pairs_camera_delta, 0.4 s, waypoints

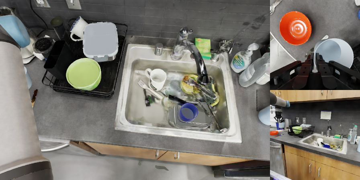R -490 -40 640, -6 49 87, 72 -59 38, 5. Camera 753, 0 -45 -89

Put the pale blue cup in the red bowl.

position x=-132 y=+72 z=+52 rotation rx=-2.4 ry=-2.8 rz=-2.7 grip=-5
